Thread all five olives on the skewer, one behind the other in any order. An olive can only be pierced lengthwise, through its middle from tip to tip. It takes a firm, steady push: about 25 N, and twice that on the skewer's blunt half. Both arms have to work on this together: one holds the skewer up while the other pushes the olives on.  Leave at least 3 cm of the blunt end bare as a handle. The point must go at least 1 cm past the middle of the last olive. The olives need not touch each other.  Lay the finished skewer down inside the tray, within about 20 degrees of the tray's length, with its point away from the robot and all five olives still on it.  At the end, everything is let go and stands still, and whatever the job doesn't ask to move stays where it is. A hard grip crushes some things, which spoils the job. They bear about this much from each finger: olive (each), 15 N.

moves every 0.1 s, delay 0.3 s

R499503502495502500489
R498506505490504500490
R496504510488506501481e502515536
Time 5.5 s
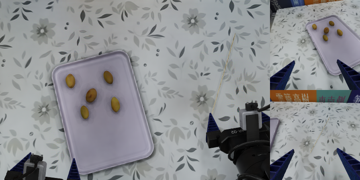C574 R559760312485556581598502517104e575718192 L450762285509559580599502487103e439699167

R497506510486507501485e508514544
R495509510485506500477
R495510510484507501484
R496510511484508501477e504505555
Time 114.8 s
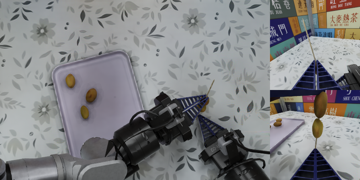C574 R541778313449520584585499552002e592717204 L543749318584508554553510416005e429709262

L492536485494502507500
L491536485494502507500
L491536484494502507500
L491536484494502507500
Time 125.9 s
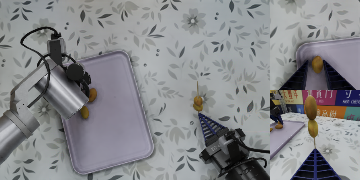C574 R541774313448519584585499553002e594715203 L455785339493593537599500517038e421702265

L500501499500500500495
L500501499500500500495
L500501499500500500490
L500501499500500500490
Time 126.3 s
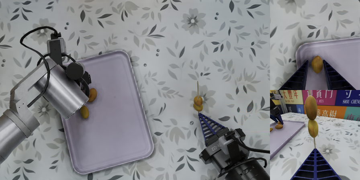C574 R541774313448519584585499553002e594715203 L455785339493593537598500517037e421702265

L500500499500500500490
L501500500500500500490
L501501500500500500490
L501500500500500500495
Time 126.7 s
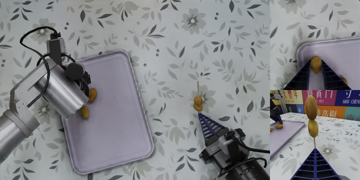C574 R541774313448519584585499553002e594715203 L455785339493593537598500517027e421702265

L501500500500500500495
L501500500500500500495
L501500500500500500505
hold
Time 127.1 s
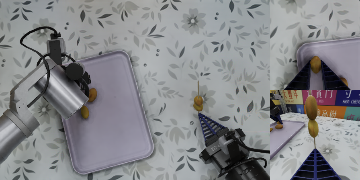C574 R541774313448519584585499553002e594715203 L455785339493593537598500517024e421702265

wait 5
L505493502
L510485505
L521470510
L528460512
L530462511508505495500
L525468508513508492500
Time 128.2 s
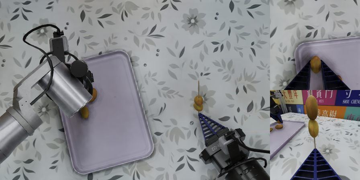C574 R541774313448519584585499553002e594715203 L458781339492593536598501518024e422701267

L519474503514508491500
L522472504515509490500
L522473501514509491500
L522473501514509491500e486508479
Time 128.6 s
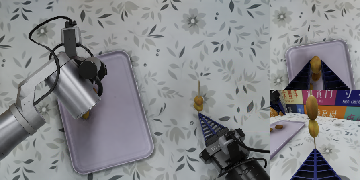C574 R541774313448519584585499553002e594715203 L469767342502589546599492510024e420699267

L522473501514509490500e488509478
L520474500514508490500
L521473499515509491500
L522474498515509491500
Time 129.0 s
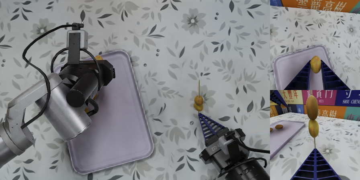C574 R541774313448519584585499553002e594715203 L479757343521576562597477494024e414702259

L522475497514509491500
L521475497514508491500
L521474497515508491500
L523475495514509491500
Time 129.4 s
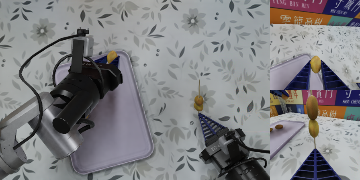C574 R541774313448519584585499553002e594715203 L489746343540557572591467476024e410704252

L523476494514509491500
L522476495514508491500
L522478494514508491500
L522477494514508491500
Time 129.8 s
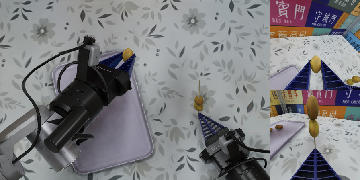C574 R541774313448519584585499553002e594715203 L497737341554538575583462460024e409707246

L522479493514508491500
L522479492514508491500
L522482490514508492500
L523482489514508492500
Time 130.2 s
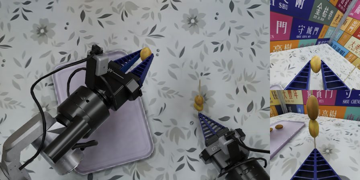C574 R541774313448519584585499553002e594715203 L509726338569510572570461440024e413712242

L523484488514508491500
L524483488514509491500
L522487488513508492500
L518490488511506494500
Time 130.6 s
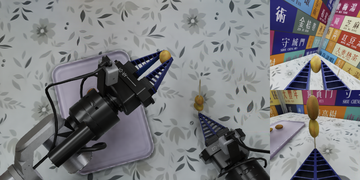C574 R541774313448519584585499553002e594715203 L519717333577486563556467424024e419716241

L514494490509505495500
L507496496505502497500
L506500496504501499500
L507501493504502498500
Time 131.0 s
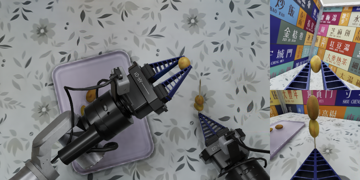C574 R541774313448519584585499553002e594715203 L528712327580467550543475414024e427719244

L507502493504502498500
L505501495504501499500
L504500496503501499500
L504500497503502499500
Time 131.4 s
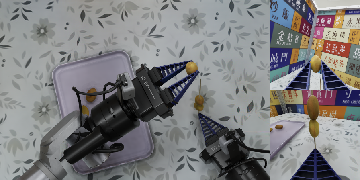C574 R541774313448519584585499553002e594715203 L531712325580462546540477411024e431720245

L504500497503501499500
L503500497503501499500
L503500496
hold
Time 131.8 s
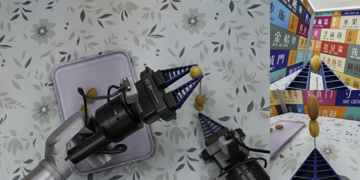C574 R541774313448519584585499553002e594715203 L533712323580458542537480409024e434721245

hold
hold
hold
L501500502
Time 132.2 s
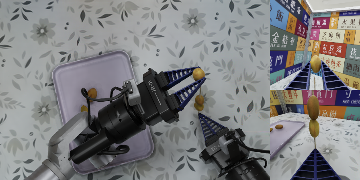C574 R541774313448519584585499553002e594715203 L534713322581457541536481409024e435721246

L503502503499500501500
L504502504499501502500
L503501503
L501503502
L500506500
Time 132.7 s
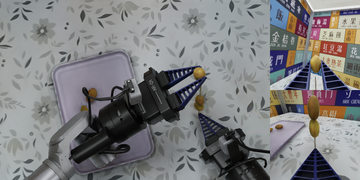C574 R541774313448519584585499553002e594715203 L535713322581458541536482409024e436721246

L501506499
L501506499
L501506499
L501506499
